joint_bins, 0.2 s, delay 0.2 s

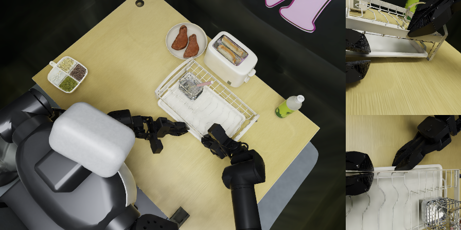R joints -50 -59 72 -103 -24 23 48, 399 -147 86, 1 57 -82, 100 -1 0, 3. L joints 4 20 -43 -101 -56 12 -19, 386 -59 24, 62 -59 -52, -65 -1 -76, 13. Camera 150 -194 1228, 19 19 -96, 69 -72 0

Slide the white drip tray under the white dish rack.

128 128 128 128 128 128 128 0 128 128 127 131 125 126 136 0
